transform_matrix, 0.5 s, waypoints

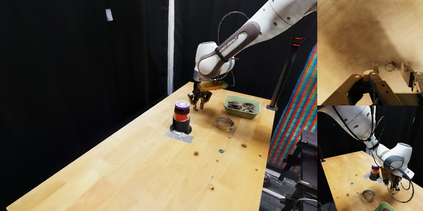R 680 -92 19, 0 1 -100, 55 83 1, 41. Camera 357 658 484, 55 -67 -50, -78 -63 -1
matrix: -0.833 0.553 0.003 0.680 0.553 0.833 0.013 -0.092 0.005 0.012 -1.000 0.019; gripper: 0.041

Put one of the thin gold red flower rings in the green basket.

matrix: -0.824 0.566 0.000 0.681 0.566 0.824 0.000 -0.091 0.000 0.000 -1.000 0.015
